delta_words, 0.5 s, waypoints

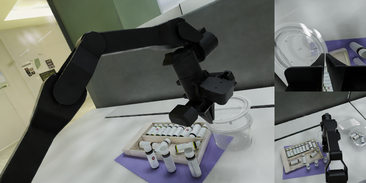R 109 247 418, 14 99 9, -83 17 -54, 2. Camera 359, -10 25 96, 93 37 0

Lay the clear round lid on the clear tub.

R right 1 down 13 tipnear 1 tipleft 1 close 2
